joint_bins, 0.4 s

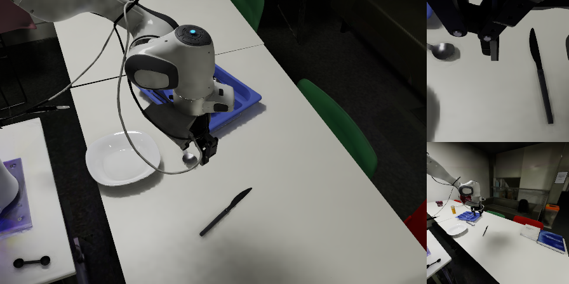R joints -3 8 -22 -123 5 129 -49, 505 -231 235, -2 1 -100, 37 -93 -2, 64. Camera 246 -993 1111, 26 64 -72, 93 -37 0

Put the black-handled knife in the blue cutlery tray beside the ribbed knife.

120 159 131 139 144 145 109 172
